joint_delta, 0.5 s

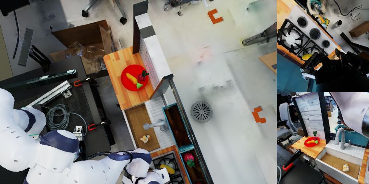R joints -44 62 2 -84 -6 147 -84, 512 -462 190, 0 -1 -100, -72 70 -1, 51. Camera 534 -187 1388, 5 16 -99, 95 -31 0

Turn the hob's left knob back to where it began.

R488567503581499480479499
